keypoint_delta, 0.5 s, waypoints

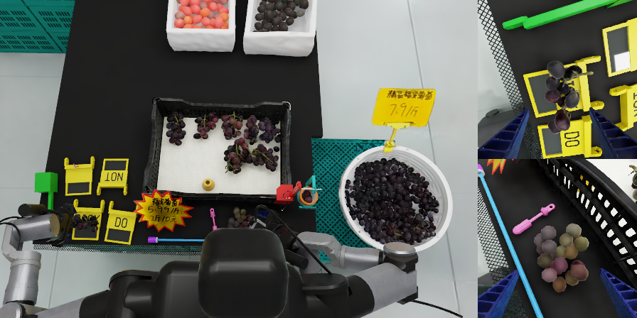R 61 1321 149, -64 67 38, 49 -1 87, 102. L -579 1289 151, -10 98 17, 19 -15 97, 78. Camera 1394, 1 96 29, 100 -2 0

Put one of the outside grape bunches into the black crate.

R500501500498500496502500504 L501529515488504491506497487
